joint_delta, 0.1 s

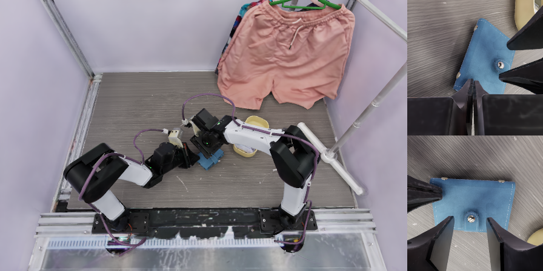R joints 47 105 72 -35 1 1, 265 -22 55, 26 28 -92, 72 -69 0, 41. L joints -43 94 21 47 2 -39, 252 28 33, 63 -64 -44, -34 -74 59, 0. Camera -175 -11 949, 50 1 -87, -1 -100 -2

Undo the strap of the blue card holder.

R498521507457500509499 L500526494534512512500
